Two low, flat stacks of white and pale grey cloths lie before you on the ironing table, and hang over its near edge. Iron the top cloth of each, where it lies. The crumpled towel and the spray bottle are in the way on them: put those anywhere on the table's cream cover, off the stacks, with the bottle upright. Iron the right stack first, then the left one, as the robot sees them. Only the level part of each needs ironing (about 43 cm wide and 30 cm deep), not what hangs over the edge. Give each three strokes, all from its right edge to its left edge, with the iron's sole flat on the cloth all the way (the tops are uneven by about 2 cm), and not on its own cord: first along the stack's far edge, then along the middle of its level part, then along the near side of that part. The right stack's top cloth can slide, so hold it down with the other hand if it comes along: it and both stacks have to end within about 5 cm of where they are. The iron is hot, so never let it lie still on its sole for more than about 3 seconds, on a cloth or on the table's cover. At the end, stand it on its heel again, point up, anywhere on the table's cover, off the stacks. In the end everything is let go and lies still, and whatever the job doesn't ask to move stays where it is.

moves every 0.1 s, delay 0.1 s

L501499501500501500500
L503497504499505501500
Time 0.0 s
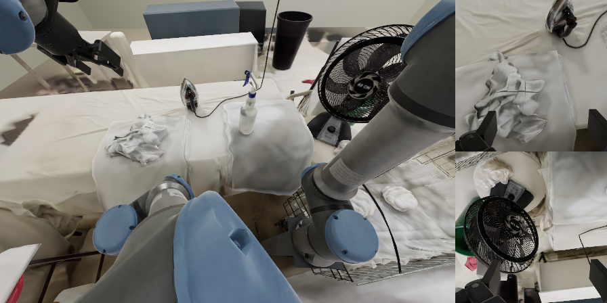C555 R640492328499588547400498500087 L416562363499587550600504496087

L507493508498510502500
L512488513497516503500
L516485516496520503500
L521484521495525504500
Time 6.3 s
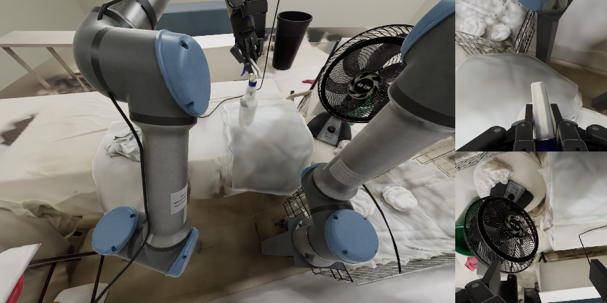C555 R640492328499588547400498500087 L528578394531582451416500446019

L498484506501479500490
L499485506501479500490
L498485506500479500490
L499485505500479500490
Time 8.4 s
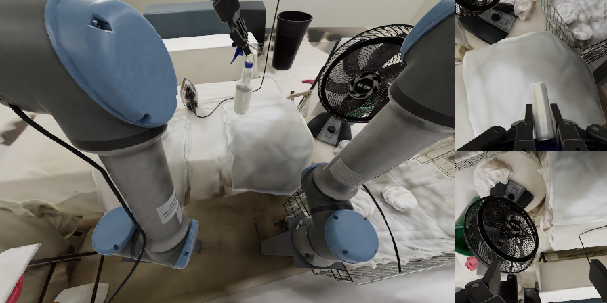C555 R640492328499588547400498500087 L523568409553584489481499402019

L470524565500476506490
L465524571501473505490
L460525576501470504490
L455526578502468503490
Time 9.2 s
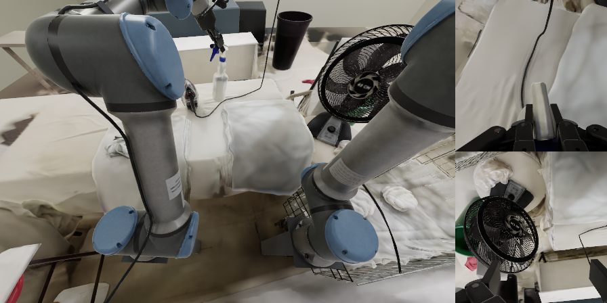C555 R640492328499588547400498500087 L495585461539588527551503414019

L443520566504467497490
L444518559505469496490
L447516552505471495490
L451514544506474495490
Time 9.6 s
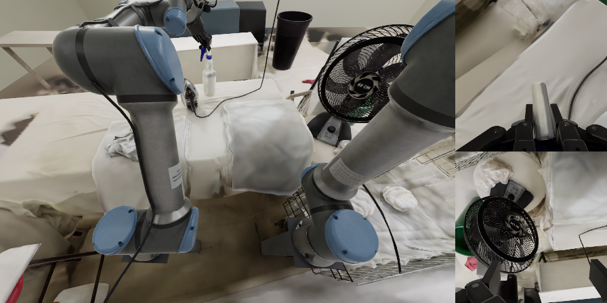C555 R640492328499588547400498500087 L475592484528584546581505442019

L457511538505478495490
L464508530505482496490
L473506521504487496490
L483505512502492498490
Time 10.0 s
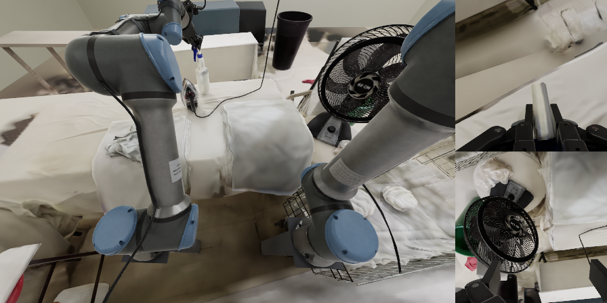C555 R640492328499588547400498500087 L460596497519580557594502466019

L492504505500496499490
L497502502
hold
hold
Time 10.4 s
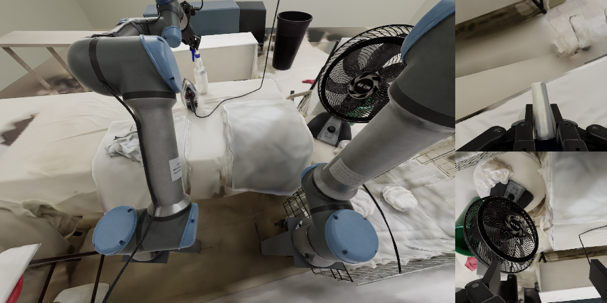C555 R640492328499588547400498500087 L457597499517579559596501471019

hold
L499501500
L499502500
L499503500
L500503500
L500504500
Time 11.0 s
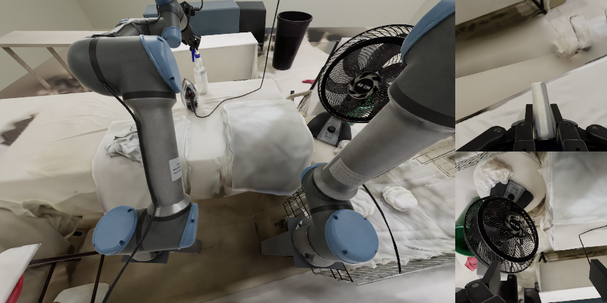C555 R640492328499588547400498500087 L457597499517579559596501471019

L500504500
L500504500
L500504500
L500504500
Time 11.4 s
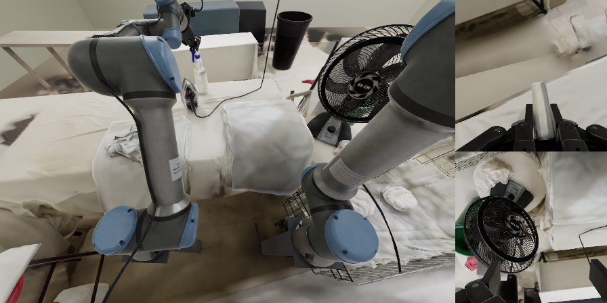C555 R640492328499588547400498500087 L457598500517579559596501471019

L500504500
L500504499
L500504499
L500504499
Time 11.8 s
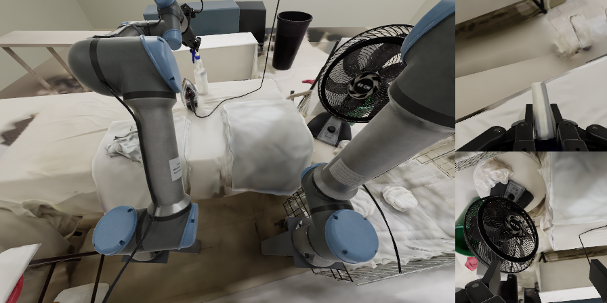C555 R640492328499588547400498500087 L457599499517579559596501471019

L500502500
L500503500
L500502500
L500504500
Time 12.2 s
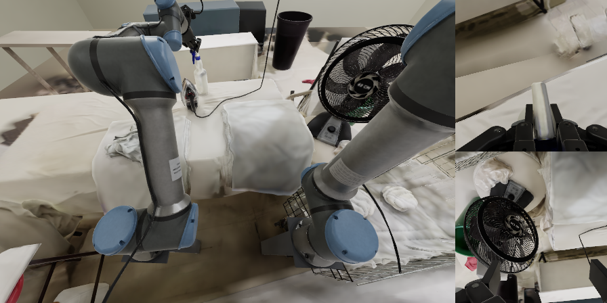C555 R640492328499588547400498500087 L457600499517579559596501471019

L500503500
L500504500
L500503500
L500503500
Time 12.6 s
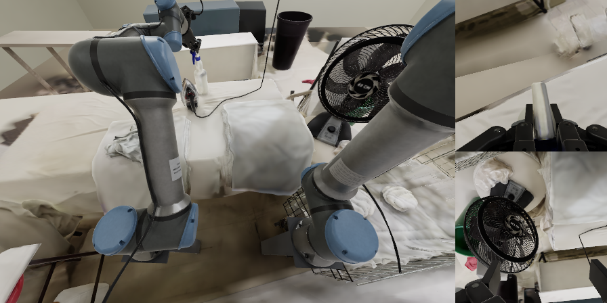C555 R640492328499588547400498500087 L457601500517579559596501471019

L500503500
L500503500
L500504500
L500504499
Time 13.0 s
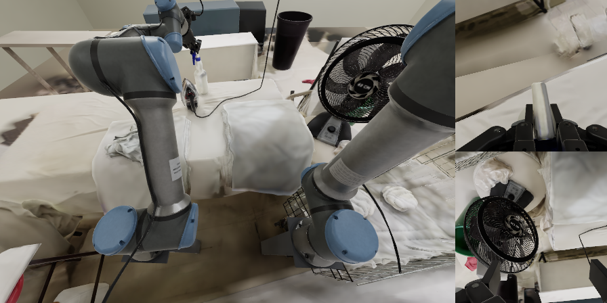C555 R640492328499588547400498500087 L457601500517579559596501471019

L500505499
L500500500
hold
hold
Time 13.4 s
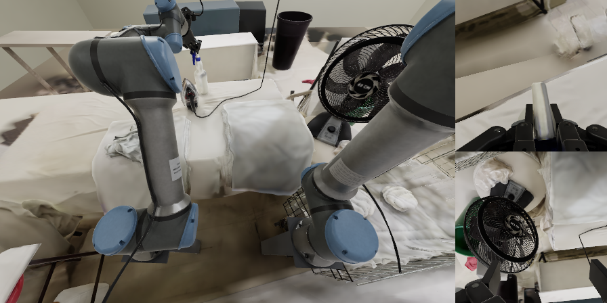C555 R640492328499588547400498500087 L457601500517579560596501471019

hold
L499495496501500500540
L498489492501500500540
L496473483501500500540
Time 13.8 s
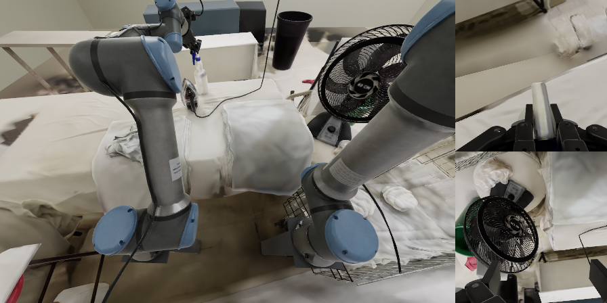C555 R640492328499588547400498500087 L457601499517579560596501471024

L494460477500500500540
L494459476500500500540
L495465480500500500536
L496469483500500500524
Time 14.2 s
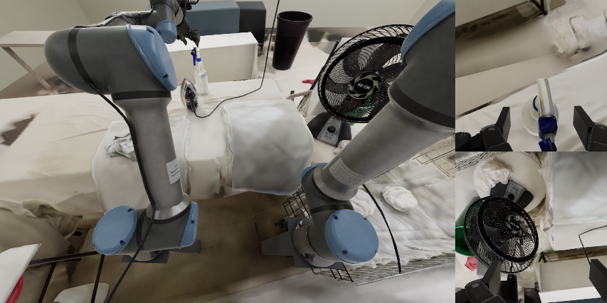C555 R640492328499588547400498500087 L455589492517578560596502471070

L495468483500500500512
L497479489
L499490494
hold
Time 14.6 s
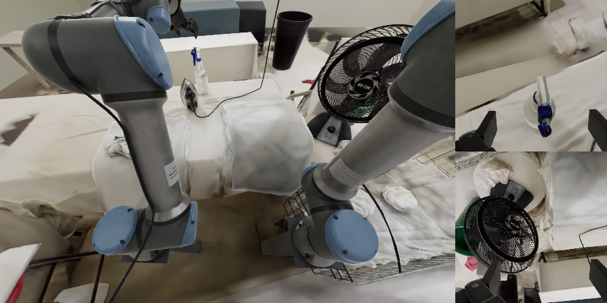C555 R640492328499588547400498500087 L453580487517578560596502471088

hold
hold
hold
hold
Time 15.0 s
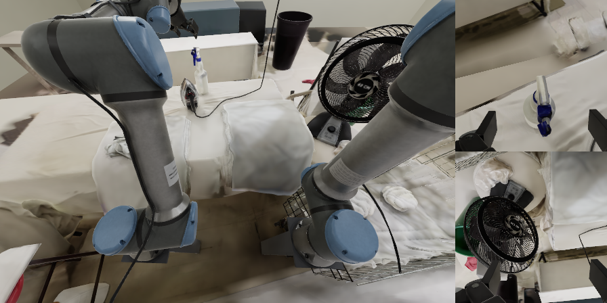C555 R640492328499588547400498500087 L454580487517578560596502471088

hold
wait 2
L495501498
L480504490498501502500
L457508477496502505500
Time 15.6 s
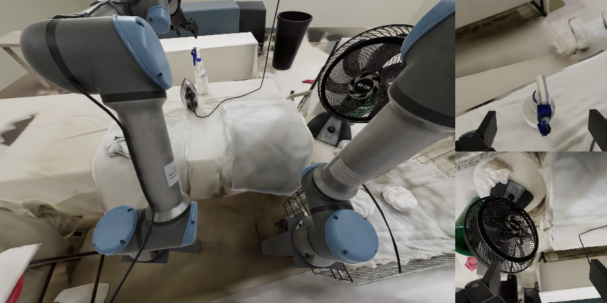C555 R640492328499588547400498500087 L453580486517578560596502471088

L436512462494503507500
L421516447493504509500
L412520432491505509500
L410525417489506509500
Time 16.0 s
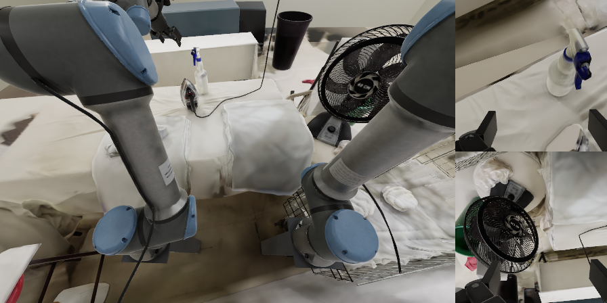C555 R640492328499588547400498500087 L430584472512584553594508467088

L413529404488507508500
L422533393488508506500
L433536386489509504500
L447538384489509502500
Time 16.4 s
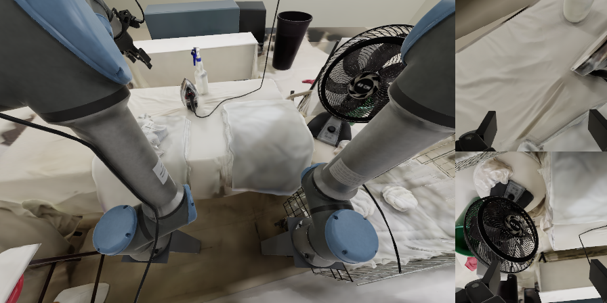C555 R640492328499588547400498500087 L399595437508592539589511457088

L462540387490509501500
L476540393491509500500
L487539403493509498500
L496535416494508497500
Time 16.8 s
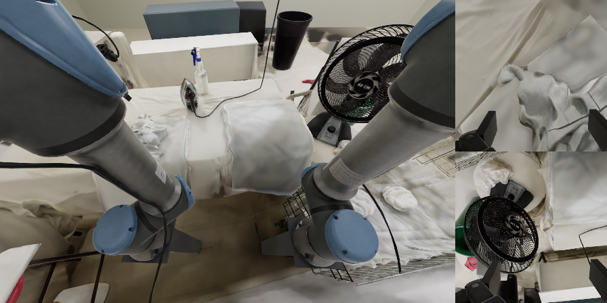C555 R640492328499588547400498500087 L386609397510596527584506446088

L502530433495506497500
L505523450497504498500
L504515470498503499500
L502507486
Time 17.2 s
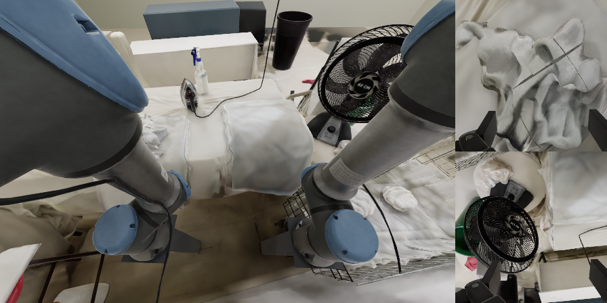C555 R640492328499588547400498500087 L386620373515597521579501439088

L500502497
hold
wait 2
L500508502
L501526507
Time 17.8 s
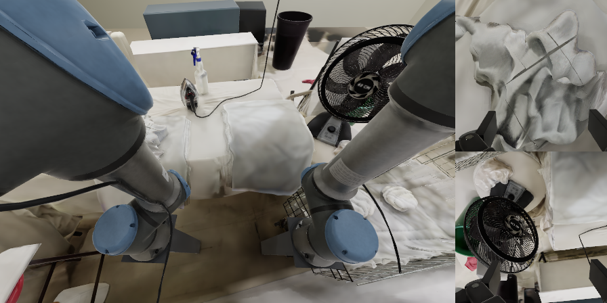C555 R640492328499588547400498500087 L386621371516597520579500438088

L505548512
L510562514
L513560511
L511543506
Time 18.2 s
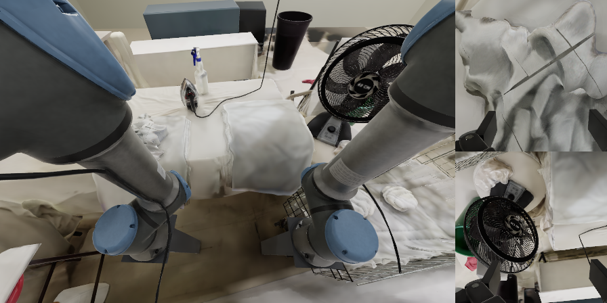C555 R640492328499588547400498500087 L388637375515597520579500439088

L506521502
L503506500
L502501500
L502501499
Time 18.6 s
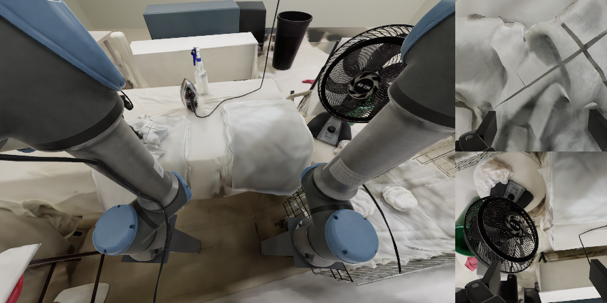C555 R640492328499588547400498500087 L390645376515597521579501439088

hold
hold
hold
L501501500500500499460
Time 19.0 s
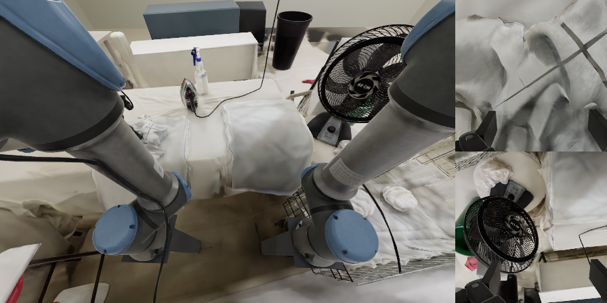C555 R640492328499588547400498500087 L390645376515597520579500439088

L501501500500500499460
L501501500500500499460
L500501499500500500460
L500501499500500500460
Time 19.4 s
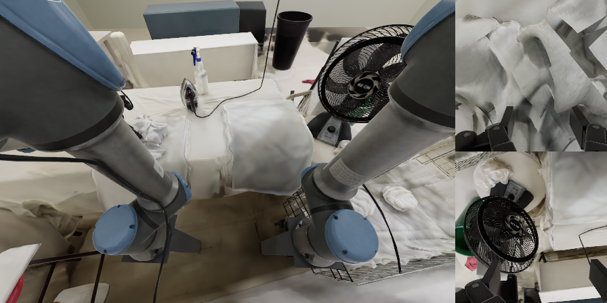C555 R640492328499588547400498500087 L390645376516597521579500438052

L500501500500500500460
L501499497499500500465
L501502498499500499473
L500500500500500500500
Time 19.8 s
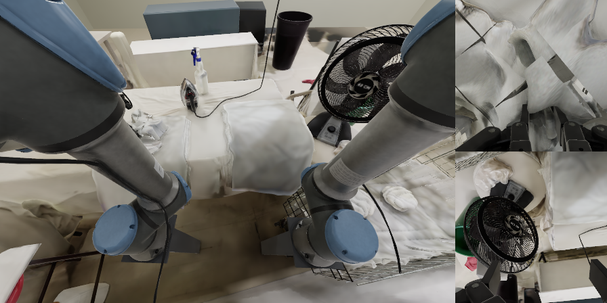C555 R640492328499588547400498500087 L390643376515597521579501438024

L500500500500500500505
L500499499500500500509
L502492494499500499511
L501494496
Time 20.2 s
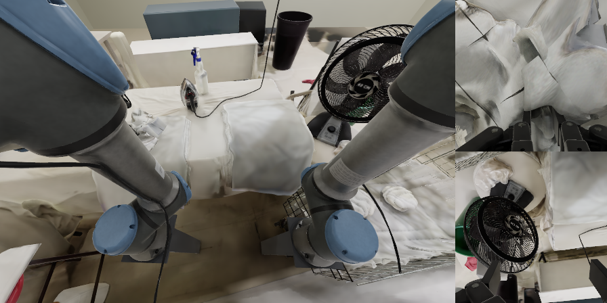C555 R640492328499588547400498500087 L390642376515597521579501438024

L500494497
hold
hold
hold
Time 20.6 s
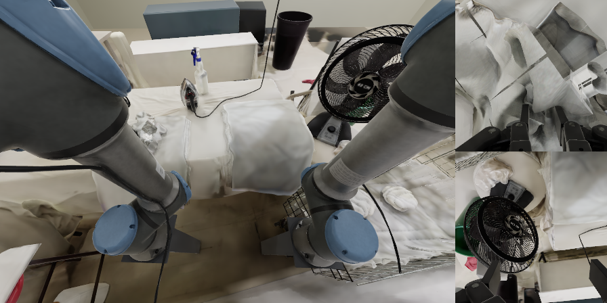C555 R640492328499588547400498500087 L390641375516597521579500438026

hold
hold
hold
hold
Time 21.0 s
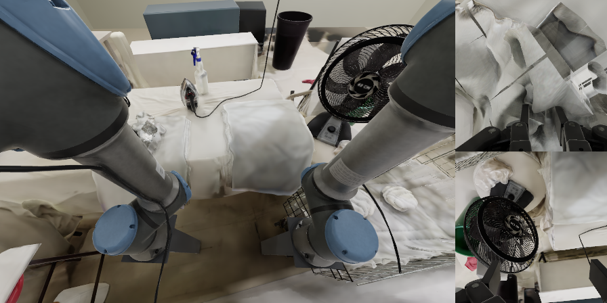C555 R640492328499588547400498500087 L390641375516597521579500438026

hold
hold
L500499500501500500474
L500499500501500500475
L500499500500500500476
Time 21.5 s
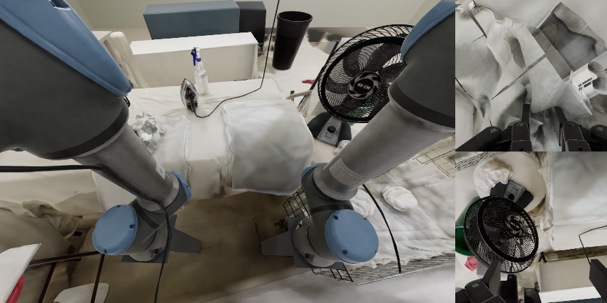C555 R640492328499588547400498500087 L390640375516596521579501439017

L500500500499500500491
L500499500499500500492
L501499500500500500492
hold
